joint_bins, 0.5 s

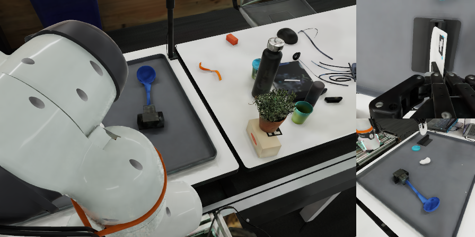R joints -2 -10 45 -154 -14 161 -38, 349 303 129, 28 1 -96, -96 -6 -28, 3. Camera -207 -11 869, 60 -22 -77, -34 -94 0

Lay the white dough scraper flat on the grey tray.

116 173 114 165 63 123 146 0
